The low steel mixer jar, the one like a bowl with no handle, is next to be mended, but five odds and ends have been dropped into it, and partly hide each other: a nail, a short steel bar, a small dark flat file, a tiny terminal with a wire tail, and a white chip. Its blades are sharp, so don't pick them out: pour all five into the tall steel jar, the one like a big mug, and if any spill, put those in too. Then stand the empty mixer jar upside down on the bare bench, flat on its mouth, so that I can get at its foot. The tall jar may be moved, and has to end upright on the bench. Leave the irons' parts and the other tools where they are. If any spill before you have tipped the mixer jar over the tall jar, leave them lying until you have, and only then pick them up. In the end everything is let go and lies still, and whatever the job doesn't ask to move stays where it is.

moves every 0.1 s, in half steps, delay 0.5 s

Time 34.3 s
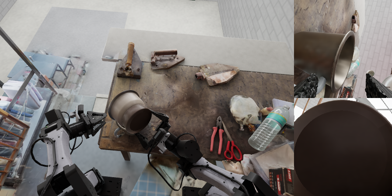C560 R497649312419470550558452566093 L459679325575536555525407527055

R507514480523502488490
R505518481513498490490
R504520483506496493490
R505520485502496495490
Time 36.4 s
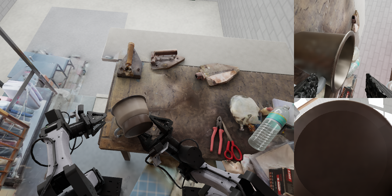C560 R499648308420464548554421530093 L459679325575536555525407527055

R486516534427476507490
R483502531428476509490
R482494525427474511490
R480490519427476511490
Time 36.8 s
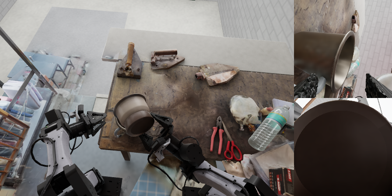C560 R501654311418475552553432551093 L459679325575536555525407527055

R481490517426480510490
R478492516425486508490
R478494514422490507490
R478496516424492504490
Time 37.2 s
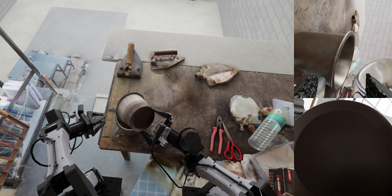C560 R501659318415491552550457575093 L459679325575536555525407527055

R481498517425496501490
R485502515436496499490
R486506508449496498490
R489508500466496497490
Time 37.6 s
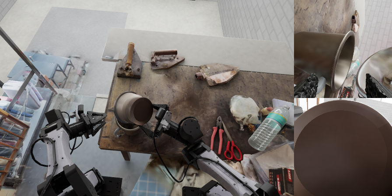C560 R499658322412503547547489588093 L459679325575536555525407527055

R490502496480494498490
R491492495490494498490
R490482496497494499490
R490478498500492500490
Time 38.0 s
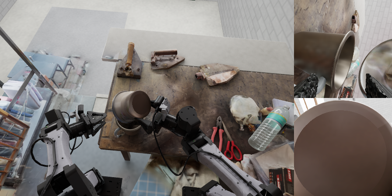C560 R498657326412515545547518586093 L459679325575536555525407527055

R488474498503492501490
R490476498504494500490
R494488496
R497500497
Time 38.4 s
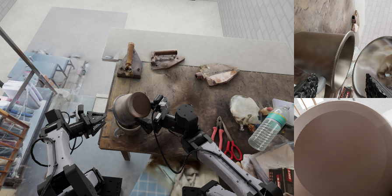C560 R498660326413522543548528583093 L459679325575536555525407527055

R498504496
R497502497
hold
hold
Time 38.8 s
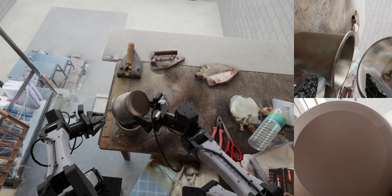C560 R497657326412521542546528584093 L459679325575536555525407527055

hold
hold
hold
hold
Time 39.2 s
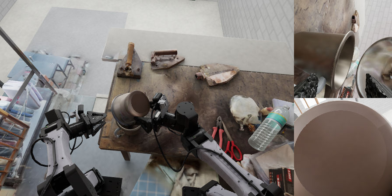C560 R497658326412522541546529584093 L459679325575536555525407527055

R509484505
R516468506502504499490
R556458513507510495490
R595456521511516489490
R634476524509522481490
R646490517509522475490
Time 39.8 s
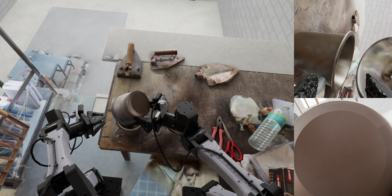C560 R497657326411522541546528584093 L459679325575536555525407527055

R636524508499518468490
R624558502488514462490
R606592499478508457490
R595614495469504457490
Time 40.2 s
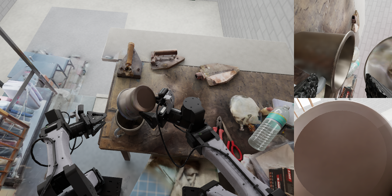C560 R505653331415524548553524582093 L459679325575536555525407527055

R576638494462500455490
R565660494457498455490
R549672488459498459490
R539672486462498462490
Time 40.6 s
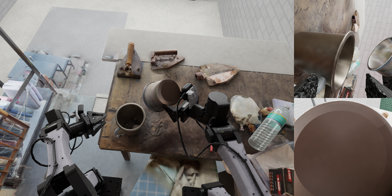C560 R529654338429535561568512572093 L459679325575536555525407527055

R529656481471498471490
R520652474474498479490
R512624471480498489490
R506592474487498495490
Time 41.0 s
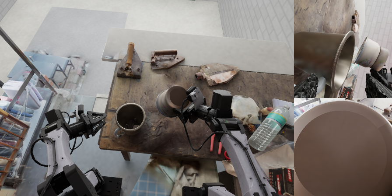C560 R541672341440557556572506569093 L459679325575536555525407527055

R501562478493500499490
R498552479494500500490
R499548477492500501490
R501548471487500501490
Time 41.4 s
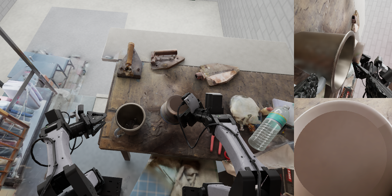C560 R546694342451573547572504569093 L459679325575536555525407527055

R499544468486500502490
R499542466486500502490
R500542463484500503490
R500544463484500503490
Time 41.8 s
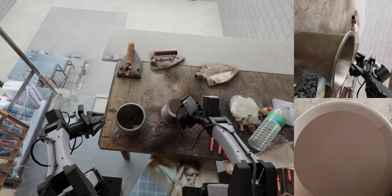C560 R546697343451572550572501569093 L459679325575536555525407527055

R499538466484500503490
R497524477488500503490
R496510486493500503490
R498504490
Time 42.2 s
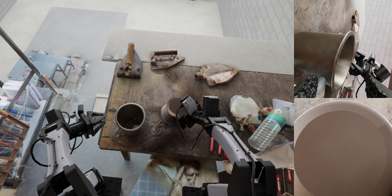C560 R546698343451571550572500569093 L459679325575536555525407527055

R496502491
R496502491
R496502491
R498500494
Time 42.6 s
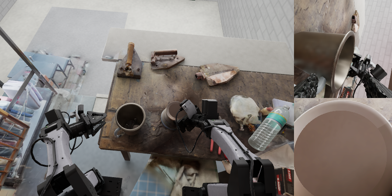C560 R546703340452574547572503569093 L459679325575536555525407527055

R498500496
R498500496
R498500496
hold
hold
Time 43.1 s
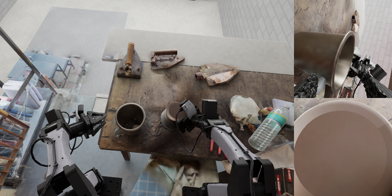C560 R546703339451574546572505569093 L459679325575536555525407527055

R499500498499500498514
hold
hold
R504500500
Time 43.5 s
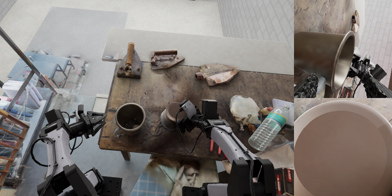C560 R546703339451574546572505569093 L459679325575536555525407527055

R504500500
R504500500
R515486489
R523470477
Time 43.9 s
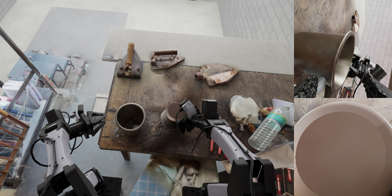C560 R546703339450574545572506569093 L459679325575536555525407527055

R532432467
R536404461
R530408468
R519428473
R511470474490496498500
R508496477488496498500
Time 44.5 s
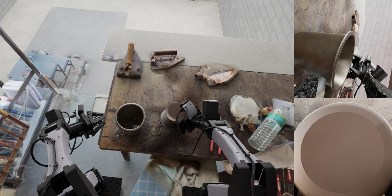C560 R547700337450574546572506569093 L459679325575536555525407527055

R507502486493498499500
R506498493
R506496498
R506496500
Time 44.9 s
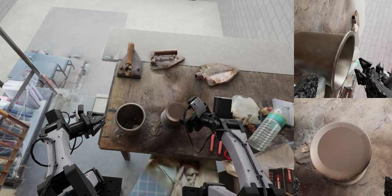C560 R551685335451572549573504569093 L459679325575536555525407527055

R507494501
R505494502
R502496504
hold
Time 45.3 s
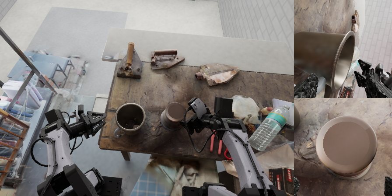C560 R551686332450574545572507569093 L459679325575536555525407527055

hold
hold
hold
hold
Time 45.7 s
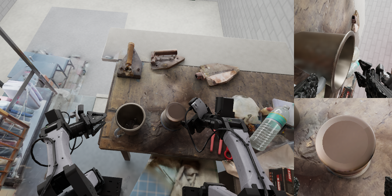C560 R551685332450574545572506569093 L459679325575536555525407527055

hold
hold
hold
hold
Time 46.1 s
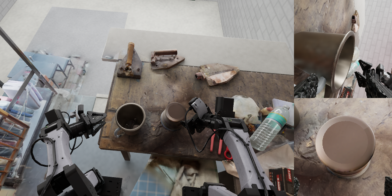C560 R551685332450574545572506569093 L459679325575536555525407527055

hold
hold
hold
hold
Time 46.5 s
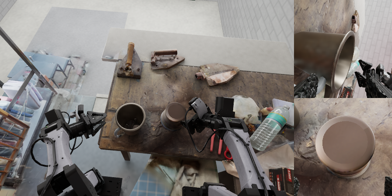C560 R551685332450574545572506569093 L459679325575536555525407527055

done
